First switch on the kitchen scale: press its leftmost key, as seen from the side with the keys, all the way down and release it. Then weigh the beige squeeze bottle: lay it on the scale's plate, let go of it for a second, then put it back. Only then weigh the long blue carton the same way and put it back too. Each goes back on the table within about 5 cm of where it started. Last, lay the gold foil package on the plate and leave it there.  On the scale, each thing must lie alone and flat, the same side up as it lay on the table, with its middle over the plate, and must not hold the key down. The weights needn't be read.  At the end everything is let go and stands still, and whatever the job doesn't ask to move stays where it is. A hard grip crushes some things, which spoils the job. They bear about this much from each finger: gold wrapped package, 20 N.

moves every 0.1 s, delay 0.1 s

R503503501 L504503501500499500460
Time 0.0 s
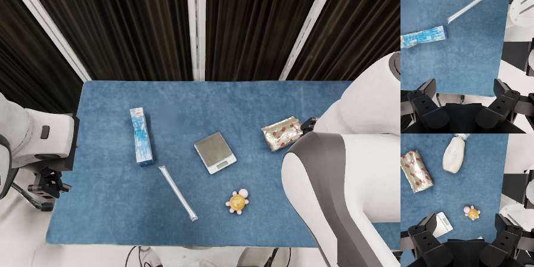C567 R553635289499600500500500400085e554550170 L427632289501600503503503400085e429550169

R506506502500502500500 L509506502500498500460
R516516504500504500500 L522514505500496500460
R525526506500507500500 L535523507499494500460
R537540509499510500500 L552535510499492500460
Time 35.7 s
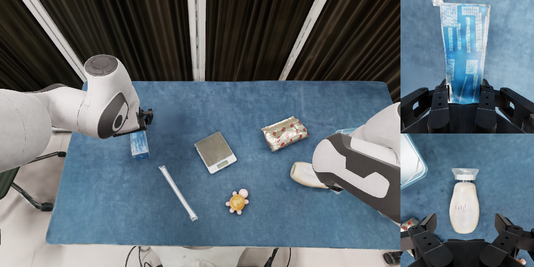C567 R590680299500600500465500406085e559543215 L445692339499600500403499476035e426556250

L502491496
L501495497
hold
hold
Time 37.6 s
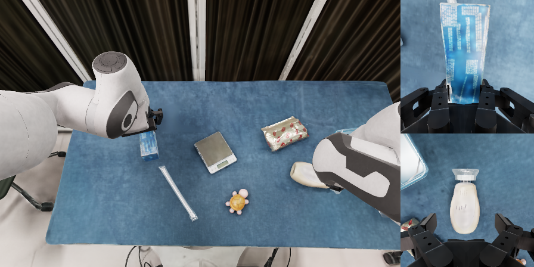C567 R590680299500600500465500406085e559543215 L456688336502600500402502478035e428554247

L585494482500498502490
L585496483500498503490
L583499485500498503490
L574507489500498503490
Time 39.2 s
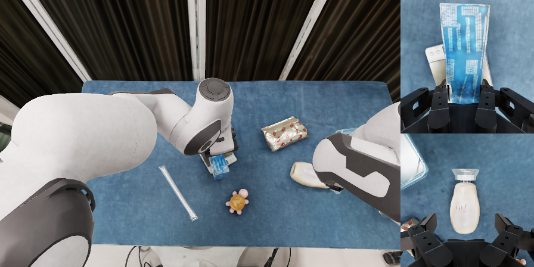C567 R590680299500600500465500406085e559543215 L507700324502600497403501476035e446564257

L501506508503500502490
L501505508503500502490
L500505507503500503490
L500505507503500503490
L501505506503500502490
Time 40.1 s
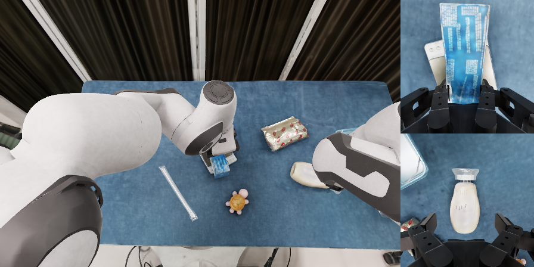C567 R590680299500600500465500406085e559543215 L508702326500600500403500477035e447565258

L499499500500500500539
L499499500500500500531
L499499499500500500520
L499499499500500500508
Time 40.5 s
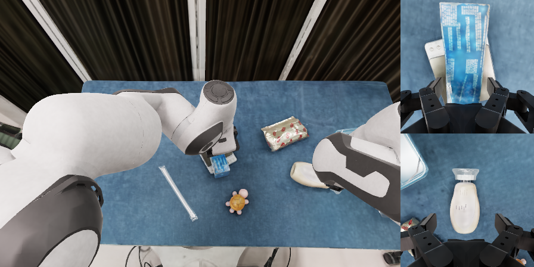C567 R590680299500600500465500406085e559543215 L508702326500600500403500476069e447565259

hold
hold
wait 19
L501499500500500500460
L501499500500500500460
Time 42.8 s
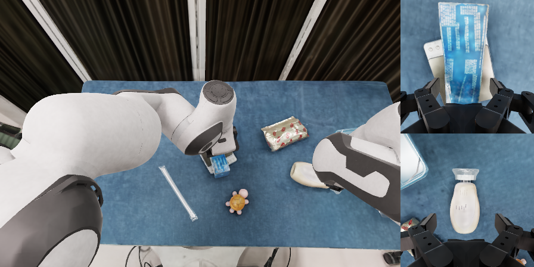C567 R590680299500600500465500406085e559543215 L508702326500600500403500476073e447565259

L502499500500500500460
L502499500500500500460
L501499500500500500460
L501500500500499500466
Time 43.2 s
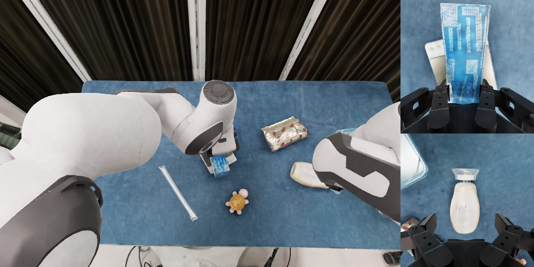C567 R590680299500600500465500406085e559543215 L508701326500600500403500476035e447565258

L500501500500499500466
L500501500500499500466
L500494500
L500488500
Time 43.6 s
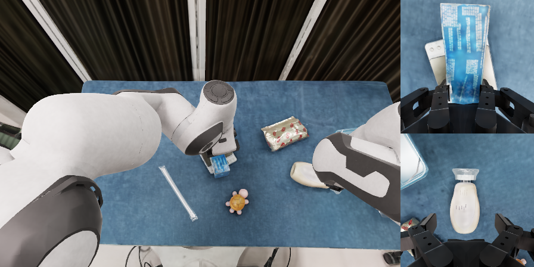C567 R590680299500600500465500406085e559543215 L508702326500600500403500476035e447565258

L499471501
L498456500
L487453500
L477455500
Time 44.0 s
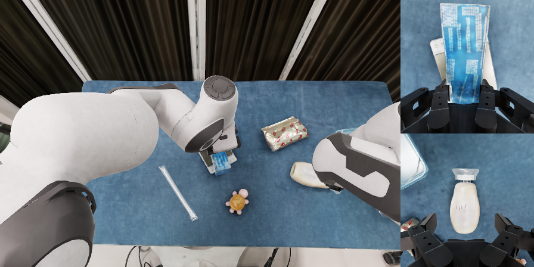C567 R590680299500600500465500406085e559543215 L508695327500600502403500476035e446563256

L460470500
L446484501497501499490
L430495503496501499490
L421500506496501499490
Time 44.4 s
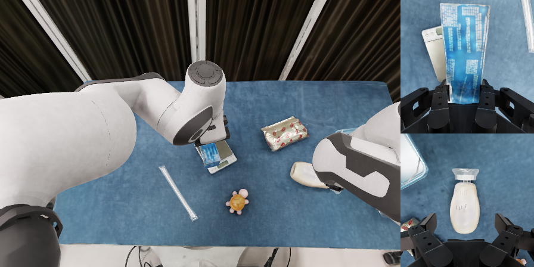C567 R590680299500600500465500406085e559543215 L497686330499600503403499475035e441557250

L416500509497501498490
L416499511
L419499511
L423499510
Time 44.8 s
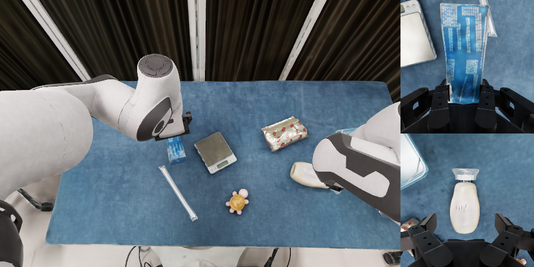C567 R590680299500600500465500406085e559543215 L470687333498600500403498476035e433554247

L437505508
L448510507
L467519505500501497490
L480527504500501497490
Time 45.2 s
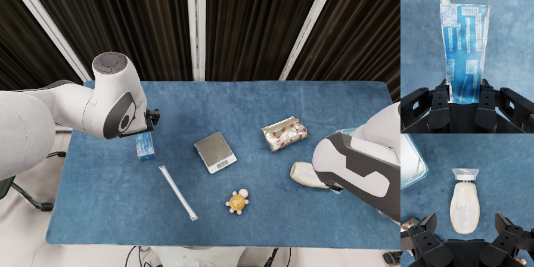C567 R590680299500600500465500406085e559543215 L448688336497600500403497476035e428554247

L494534504500501497490
L502539505499501497490
L504540506499502498490
L504538507
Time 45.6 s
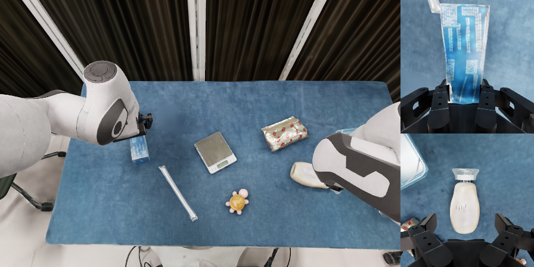C567 R590680299500600500465500406085e559543215 L444695335499600500403499475035e426555249

L503532508
L503527510
L502520511
L502516512
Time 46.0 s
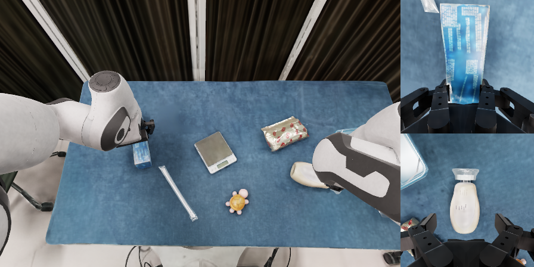C567 R590680299500600500465500406085e559543215 L445702334500600500403500476035e425559254

L502512512
L502510512
L502509511
L501509511
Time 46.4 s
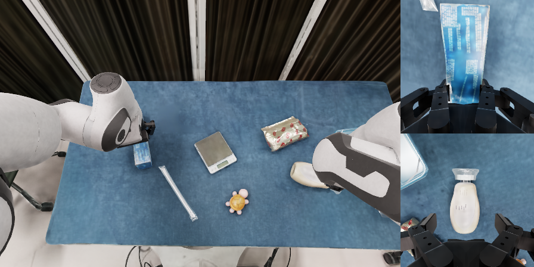C567 R590680299500600500465500406085e559543215 L445703335500600500403500476035e425560255

L501509510
L501508507
L501505504
L500502501
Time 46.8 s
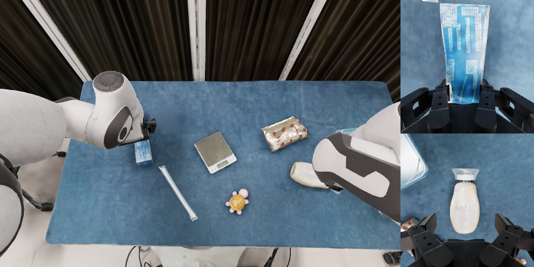C567 R590680299500600500465500406085e559543215 L445706337500600500403500477035e426561257

L500499500500500500530
L500499498500500500530
L500499498500500500530
L500499498500500500524
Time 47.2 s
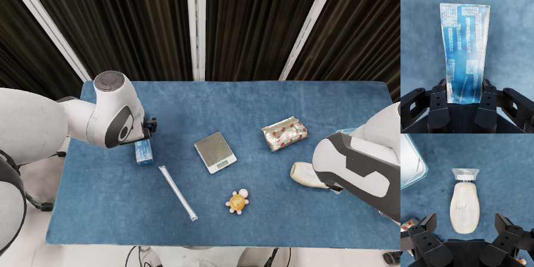C567 R590680299500600500465500406085e559543215 L445706338500600500403500476047e426562258

L500499498500500500512
L500499498
L500499498
L500499498
L500499498
L500499498
L500499498
L500499498
L500498498
L500498499
L500498499
L500498500
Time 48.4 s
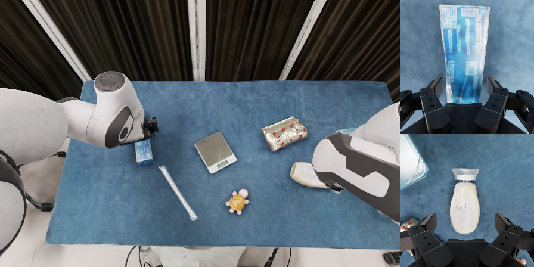C567 R590680299500600500465500406085e559543215 L445706337500600500403500476065e426562258

L500498500
L499498499
L499498499
L499498499
L499498499
L499498499
L499498499
L499498499
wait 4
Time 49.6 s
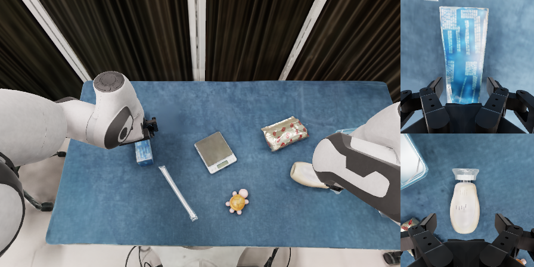C567 R590680299500600500465500406085e559543215 L445706337500600500403500477065e426561257

hold
L500494501
L500488501
L504470500500498499500
L507454499499497499500
L521446495498490499500
L534443493497484499500
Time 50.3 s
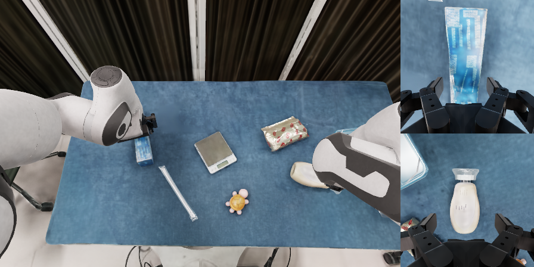C567 R590680299500600500465500406085e559543215 L445699338499600501403500475065e426559254

L557457490496474498478
L575473488495467497478
R500500506500498501460 L589489488494461496478
R500500512500495502460 L596499490494459495493
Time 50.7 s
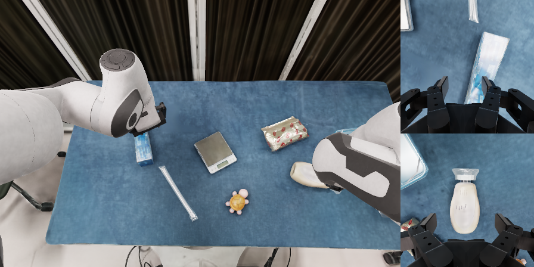C567 R590680299500600500465500406084e559543215 L459685336499600500413499451046e431553246

R501500530501488505460 L597503493494457494500
R503500547502481507474 L596506497494457493500
R505502570501473510488 L596509499494456492500
R506506585499467513500 L595511501494456492500
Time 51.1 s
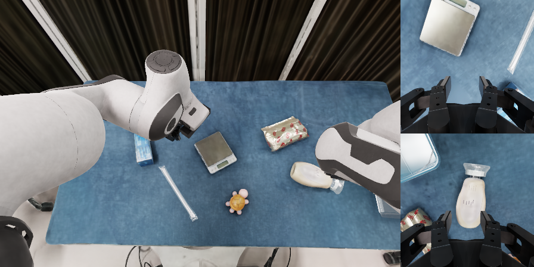C567 R590678305494600504478503403043e560543218 L486683332503600500442502418043e439554246

R507510596496463514500 L596512502494456492500
R508514601495461514500 L597512503495456493500
R507520594494465513500 L598512504497456493500
R507525584493469512500 L599513503498456493500
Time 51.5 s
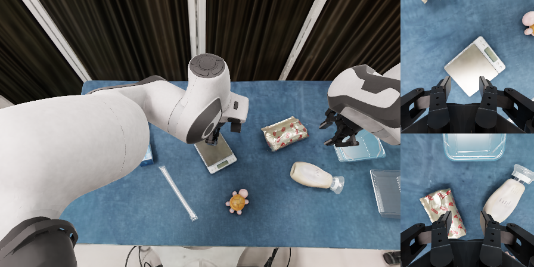C567 R590677328480598500514503401043e563549237 L512682329509600500484502401043e447557248

R507531563494478509500 L593515503498459493500
R506533546495484507500 L585518504498463493500
R505533528496491504500 L566521506498472494500
R502530515497495503500 L551525508498478495500
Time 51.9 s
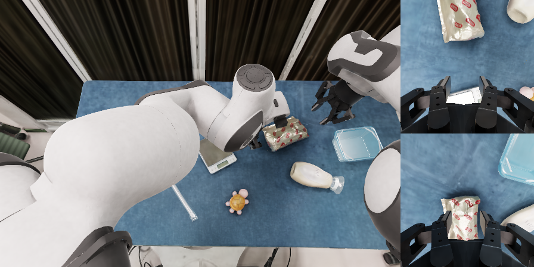C567 R592684345473596491537501407043e568561256 L537683327513599506525502403043e458563250

R501522509498498502500 L532526510498487497500
R500515506 L520526510498492498500
R500508506 L513523510499496498500
R500505507 L511519508499498498500
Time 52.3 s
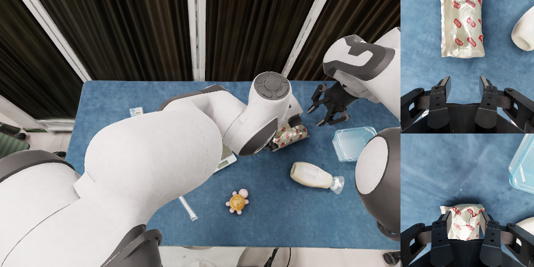C567 R592691346472595488539500408043e569566261 L545688327514599507538501407043e464567251

R500504507 L511514506
R501504507 L511511505
R501504507 L512510504
R501504507 L512510504
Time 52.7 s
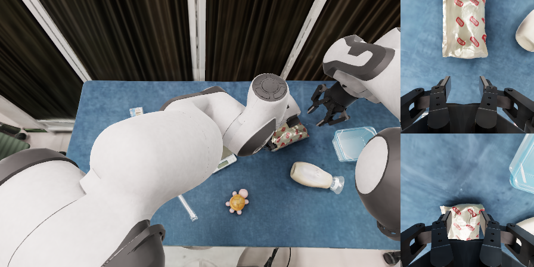C567 R592691346472595488539500408043e569566261 L545689328514599508539502408043e465568252

R501504506 L511510504
R500504504 L510510504
R500503502 L508508503
L505505502
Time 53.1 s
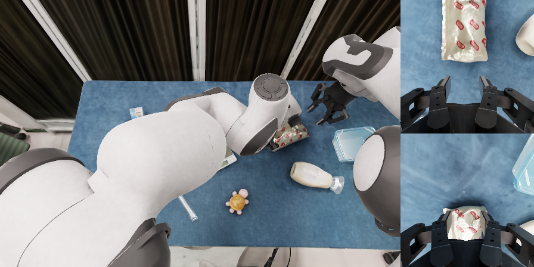C567 R592692348472595489539501408043e570568262 L547691328515599507540500408043e466570253

L502501502
R499497499 L499498501
R499497498 L498496500
R500497498 L497496499
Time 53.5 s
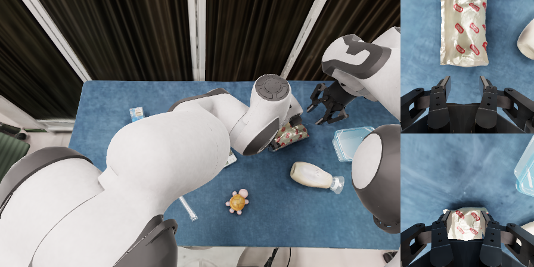C567 R592692349472595488540500408043e570568263 L548693329516598507539500408043e467572254

R500498498 L497497498
R500498498 L497497497
R500498498 L497497497
R500498499 L497497497
R500498499 L497497497
R500498499 L497497497
R500502499500500499500 L498501497
R500505499501500497500 L498505497
R501514499502500495500 L499515498
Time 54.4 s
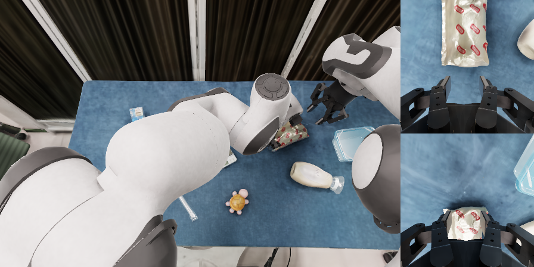C567 R592692349471595488540500408043e570568263 L548692330516598507539500408043e467571254

R501524499503500493500 L501524499
R500533499502500493500 L502532501
R499539498501500494500 L504539503
R497538498500500496500 L507540505
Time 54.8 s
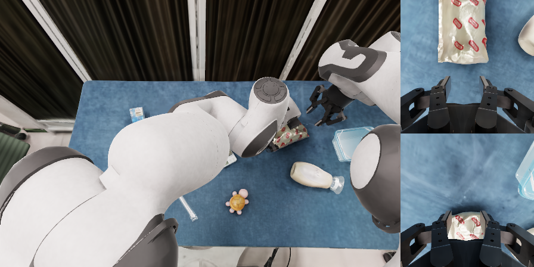C567 R593696348474596490539501408043e569569264 L547696328515599506539500408043e468572255

R496535498500500496500 L509539507
R494527499500500497500 L512531509
R493520499 L515523511
R494513500 L515515511
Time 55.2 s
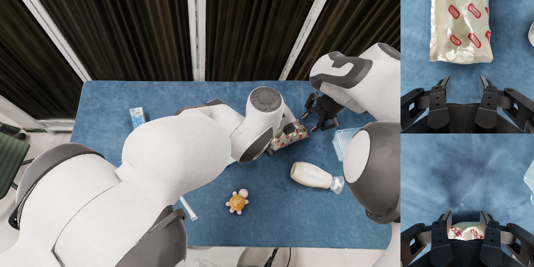C567 R592704347476596489539500408043e569572266 L547704328515599505539499408043e469576257

R496509501 L513511510
R497507501 L510509508
R498507501 L508509507
R498507501 L507510507
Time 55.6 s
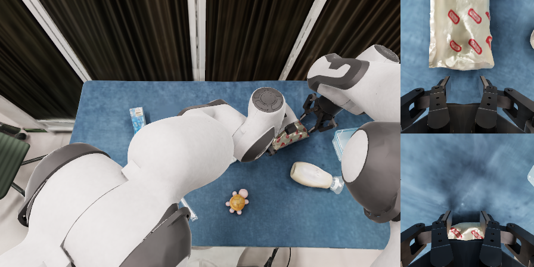C567 R591705347476596489540500408043e569572267 L549705329516599506539499408043e471578258

R498507501 L507510507
R498506500 L507509506
R498505500 L506508505
R497503499 L506505505
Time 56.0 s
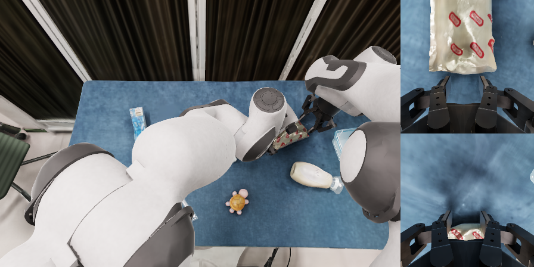C567 R590706347477597490539500408043e569572267 L550707330516599506539499408043e472580258

R496501498 L507501505
R494500497 L508498505
R491499495 L509497505
R490499494 L508496504
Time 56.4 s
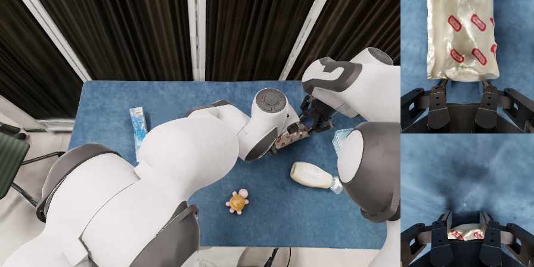C567 R590707348478597491539500408043e568572267 L552709331516598506539500408043e473582259

R489498492 L508495504
R490495491 L508493502
R491492489 L508490501
R492483486 L509481497
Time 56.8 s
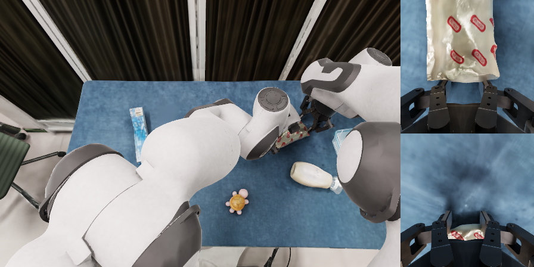C567 R590708348479597492539501408043e568572267 L552709331515599506539500408043e473583259

R493474483 L510472495
R492462483 L509459495
R491452483498499502500 L507447496
R489452483497499502500 L504444496
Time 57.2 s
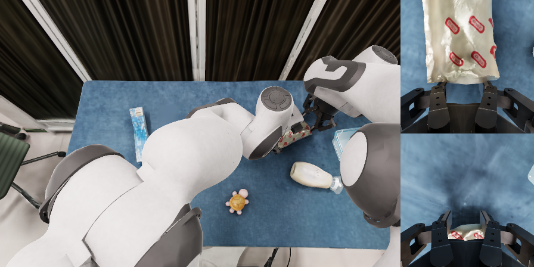C567 R591703348479598494538502408043e568570265 L554706330515599506538500407043e474582258

R488457483496499502500 L503445496
R486473484495499501500 L501460497
R485487486495499501500 L500474499
R484498487494498501500 L499485499500497499500
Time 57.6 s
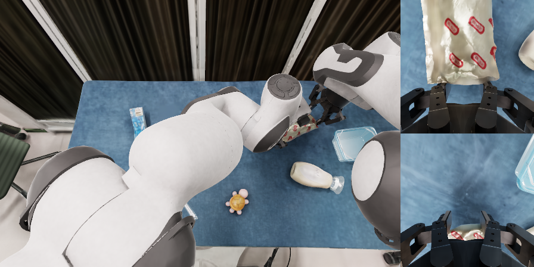C567 R591692349479598496538504408043e567564260 L555696331515599506537500407043e472577256

R484503487494498501500 L499490500500497499500
R484503489494498501500 L500490501500497498500
R486503489494499501500 L502489501500498498500
R487502489494499501500 L503489500500498498500
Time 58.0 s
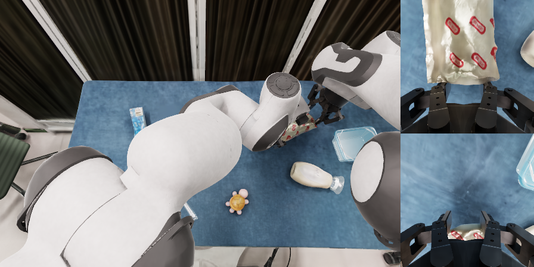C567 R590692349479598495538504408043e566564260 L553696332514599506538500407043e471577256

R488502489494499501500 L504488500500498498500
R489501489495498501500 L505488499500498497500
R489501489495498501500 L505488499500498497500
R489501489495498501500 L505488499500498497500
R489501489495498501500 L505488499500498497500
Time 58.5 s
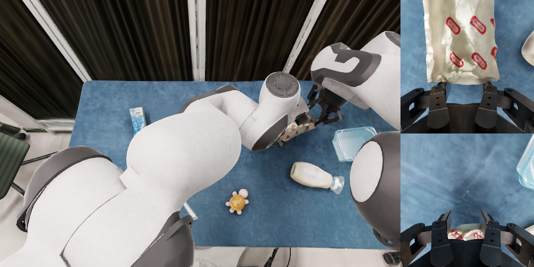C567 R590692349479598495538503408043e566564260 L553696332514599506538500407043e471577256

R489500490495499501500 L505488499500498497500
R489500491495499502500 L506488499500498497500
R489500491496499502500 L506488498500498497500
R489500491496499502500 L507488498500498497500
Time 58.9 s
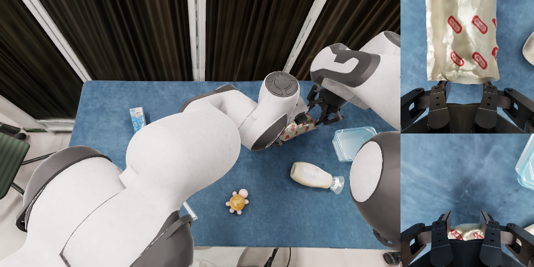C567 R590692348479598494538503408043e566564260 L552696332514599506538500408043e471577256

R489500492496499502500 L507488498500498497500
R489500492496499502500 L507488498500498497500
R489500492496499502500 L507488498500498497500
R489500492496499502500 L507488498500498497500
R489500492496499502500 L507488498500498497500
R489500492496499502500 L507488498500498497500
R489500492496499502500 L507488498500498497500
R485499491496499502500 L503487497500498497500
R482498490496499502500 L499486496500498497500
R470495488496499502500 L488483494500498497500
R460492485496499502500 L478479491501499497500
R445489481496499502500 L463476487501499497500
R433487477497499501500 L451474483501499497500
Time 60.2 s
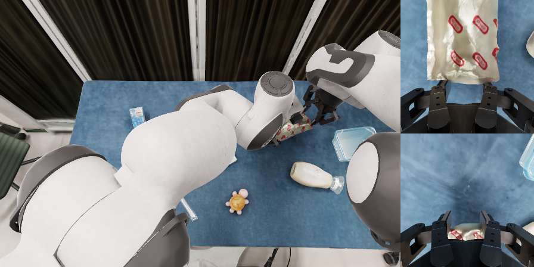C567 R586692348479597493539502408043e565564259 L548696332513599505539500408043e469575256

R422487473 L440475479501500496500
R416489470 L434476475501500496500
R413492467 L431479473501500495500
R413494466 L431481472502499495500
